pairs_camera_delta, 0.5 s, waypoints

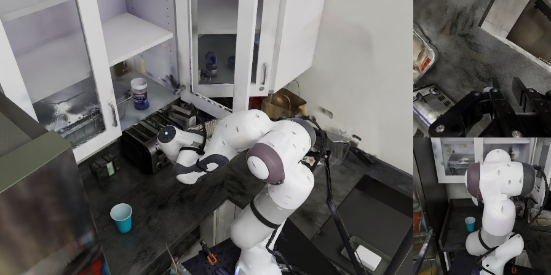R -61 141 1606, 22 44 87, -17 89 -41, 25. Camera 1519, 0 -75 -66

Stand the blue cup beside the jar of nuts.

position x=-154 y=+129 z=+29 rotation rx=+6.8 ry=-10.8 rz=-19.7 grip=-1
